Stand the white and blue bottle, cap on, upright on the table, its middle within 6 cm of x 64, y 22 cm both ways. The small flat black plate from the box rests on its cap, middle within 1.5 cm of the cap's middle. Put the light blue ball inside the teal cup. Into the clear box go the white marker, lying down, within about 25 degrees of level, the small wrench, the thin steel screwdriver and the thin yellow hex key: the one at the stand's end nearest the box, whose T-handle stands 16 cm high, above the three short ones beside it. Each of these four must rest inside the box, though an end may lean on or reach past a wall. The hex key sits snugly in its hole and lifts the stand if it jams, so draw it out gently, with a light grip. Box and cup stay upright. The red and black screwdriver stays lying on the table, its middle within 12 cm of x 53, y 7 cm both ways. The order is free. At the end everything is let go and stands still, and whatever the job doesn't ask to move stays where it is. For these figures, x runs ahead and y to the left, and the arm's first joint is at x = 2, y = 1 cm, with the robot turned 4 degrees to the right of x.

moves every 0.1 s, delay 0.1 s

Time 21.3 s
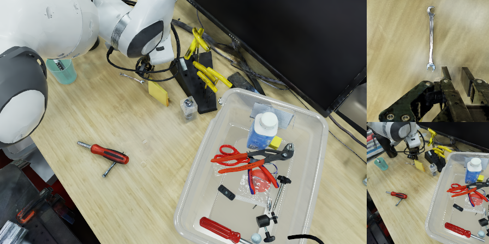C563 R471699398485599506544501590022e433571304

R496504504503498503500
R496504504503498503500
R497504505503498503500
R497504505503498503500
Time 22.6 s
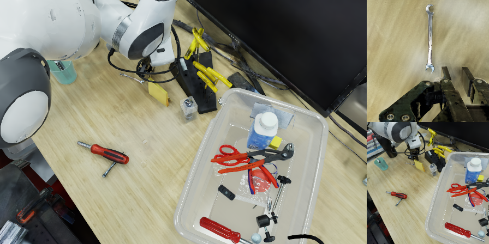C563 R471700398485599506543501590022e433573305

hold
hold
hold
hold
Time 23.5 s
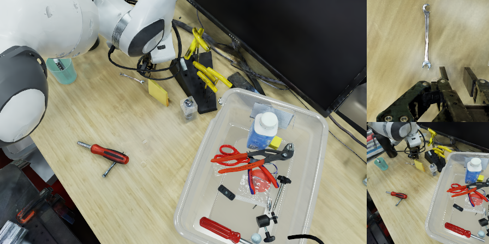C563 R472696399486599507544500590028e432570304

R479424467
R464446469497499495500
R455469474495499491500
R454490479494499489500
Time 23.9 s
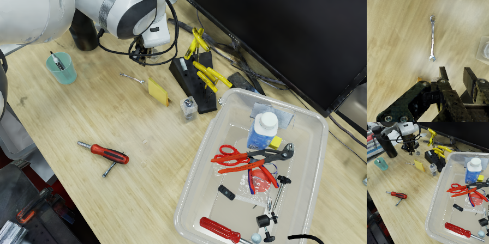C563 R469679396488599507543499590028e427560298

R464508487495499490500
R479515492497499492500
R491516494498500493500
R499514496499500494500
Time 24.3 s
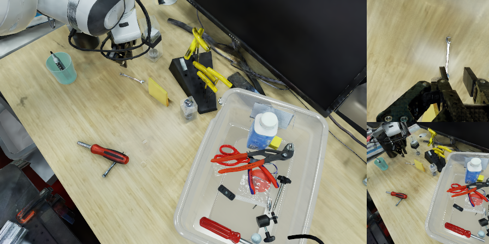C563 R456680395496600501542501591028e419556298

R500511498500500496500
R501510500500500497500
R502510500
R503510501
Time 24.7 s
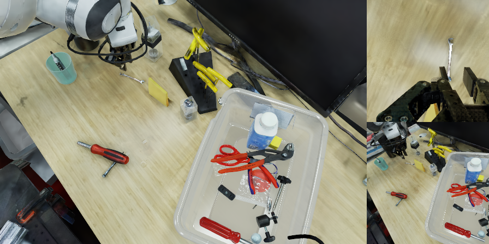C563 R456684395498600500542500591028e419557300

R503510502
R504510504
R504507504
R503504504
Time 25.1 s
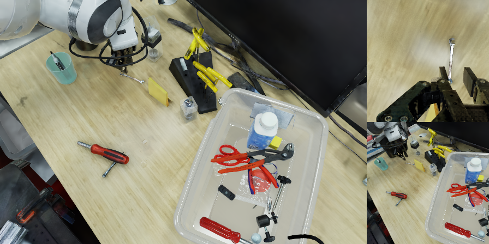C563 R456687395498600500543500590028e419558301

R503502503
R502500503
R501500502
hold
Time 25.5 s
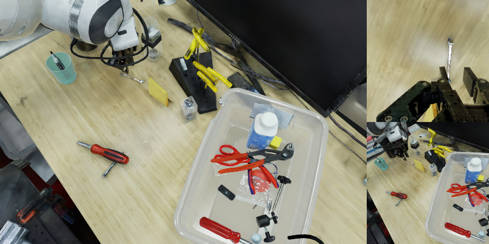C563 R457687395500600500542500591028e419559302

hold
hold
hold
R500503500500499499500
R499506501
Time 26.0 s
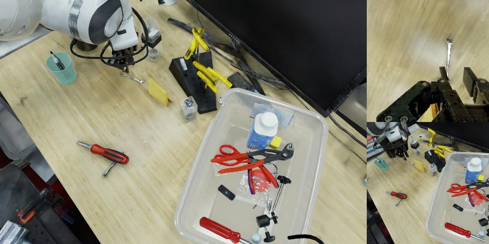C563 R457687396500600501542499591028e419559302

R499508501500498500500
R499510501
R499510501
R499510502500497500500
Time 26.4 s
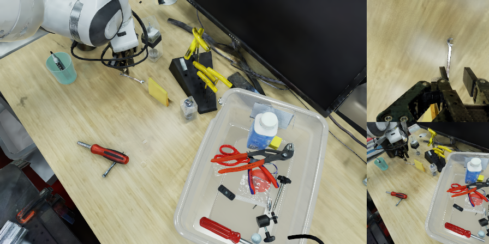C563 R457690396501600500541499591028e419560303

R499510502500497500500
R499510502500497500500
R499510502500497501500
R500507501500497501500
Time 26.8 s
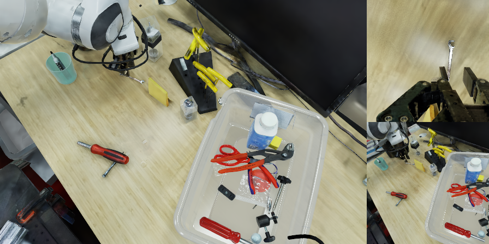C563 R457693396501600500541499591028e420562304

R500507501500497501500
R500507501501497501500
R500507501501497501500
R500508501501497501500
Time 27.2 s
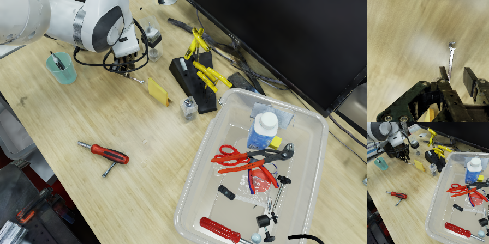C563 R457695396501600500541499591028e420563305

R500509500500497501500
R500508500500497501500
R500508501500497501500
R500508501500497501500
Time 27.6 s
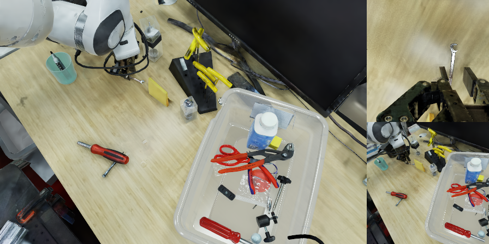C563 R456698396501600500541499591028e421564306

R500507501500497501500
R500506501501497500500
R500505501501497500500
R500505501500497501500
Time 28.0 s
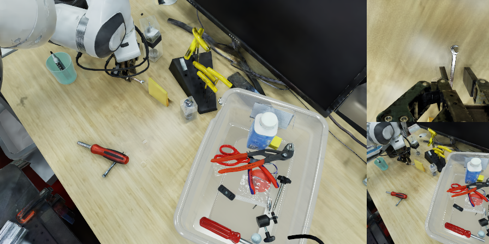C563 R457700396501600500541499591028e421566307

R500505500
R500505500
R500505500
R500507499
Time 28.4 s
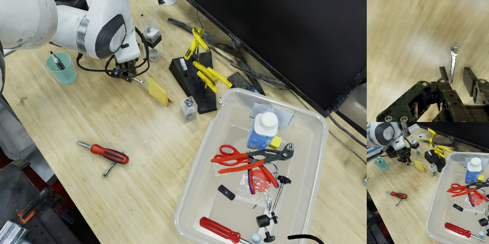C563 R457701397501600500540499591028e421566307

R500508499
R500510499
R500500500500500500500
hold
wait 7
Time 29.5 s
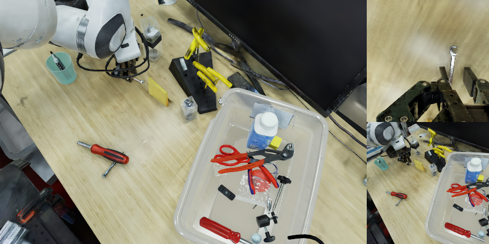C563 R457701397502600500540499592028e421566307

hold
R499500500500500501472
R499500500500500501472
R499500500500500500476
